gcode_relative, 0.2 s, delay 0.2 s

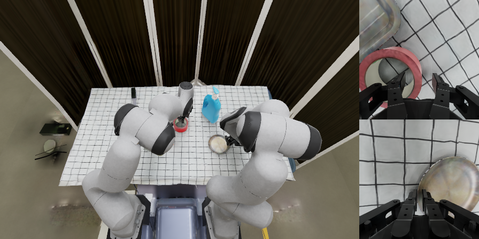R 378 -336 24, -1 22 -98, -4 97 22, 8. L 547 -54 40, -1 0 -100, 79 -61 0, 45. Camera -112 -34 1114, 52 1 -85, 2 -100 0

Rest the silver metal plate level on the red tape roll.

T1 G91 G1 X0.0 Y0.0 Z0.0 A0.0 B-0.1 C0.1 S0.0
T2 G91 G1 X-0.1 Y0.4 Z10.1 A0.0 B0.0 C0.0 S44.5
